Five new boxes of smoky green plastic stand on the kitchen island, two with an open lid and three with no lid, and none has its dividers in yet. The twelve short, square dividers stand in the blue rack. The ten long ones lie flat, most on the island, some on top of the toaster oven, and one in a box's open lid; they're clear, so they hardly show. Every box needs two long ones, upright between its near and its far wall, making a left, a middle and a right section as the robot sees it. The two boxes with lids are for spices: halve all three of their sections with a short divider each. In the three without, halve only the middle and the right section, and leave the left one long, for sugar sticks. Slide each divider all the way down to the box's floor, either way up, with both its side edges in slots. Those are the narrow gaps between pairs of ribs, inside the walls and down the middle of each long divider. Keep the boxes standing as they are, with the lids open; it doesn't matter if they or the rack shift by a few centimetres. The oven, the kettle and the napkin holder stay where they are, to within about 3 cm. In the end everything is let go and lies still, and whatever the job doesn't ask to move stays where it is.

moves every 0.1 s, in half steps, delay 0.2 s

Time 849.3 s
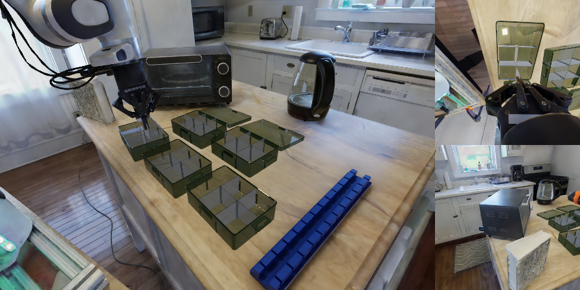C533 R446575392511599487583499556002e375436333

R498508499
R498506499
R496506499
R496504501
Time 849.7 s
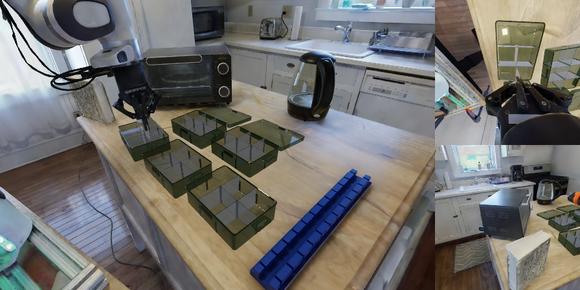C533 R446576392511599487583499556002e376436333

R496504501
R496502501
R496502499
hold
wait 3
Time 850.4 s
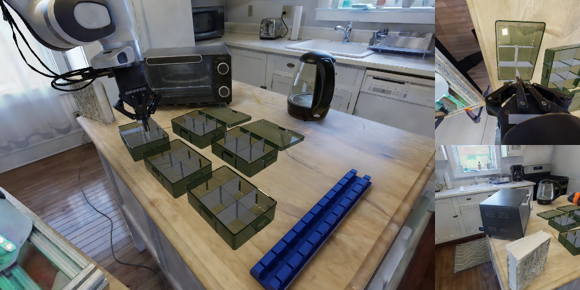C533 R446576392511599487583499556002e377436333

hold
hold
hold
hold
